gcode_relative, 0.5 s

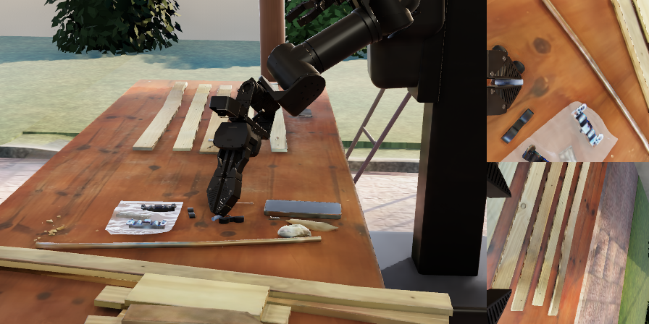R 268 -453 255, 75 29 -60, 37 -93 1, 108. L 388 785 20, 20 53 -82, 85 -51 -12, 7. Camera 254 2121 516, 6 -96 -29, -100 -7 1

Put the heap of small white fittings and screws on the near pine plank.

T2 G91 G1 X-0.2 Y-3.3 Z18.5 A0.0 B0.0 C0.0 S0.0
